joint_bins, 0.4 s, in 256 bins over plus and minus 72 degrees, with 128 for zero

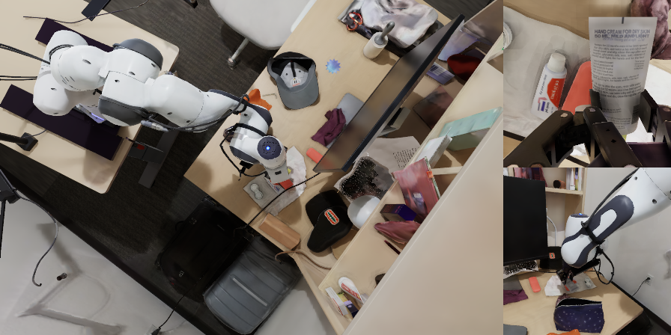R joints 11 45 -6 -96 4 151 7, 718 61 70, 18 -3 -98, 5 100 -2, 37. Camera 660 -52 1360, -3 5 -100, 90 44 0

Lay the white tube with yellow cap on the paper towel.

135 149 118 163 131 110 169 0
